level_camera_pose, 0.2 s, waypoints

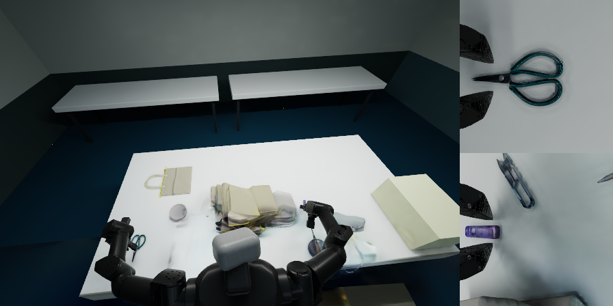R 552 1334 630, 12 88 45, -96 0 26, 34. L -694 1288 331, 0 100 -5, 100 1 2, 42. Camera 1349, -2 73 68, 100 3 0
R638833408512588545404500526034 L326822333500600495600501502042

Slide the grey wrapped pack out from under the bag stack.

R638834408512588545404500526036
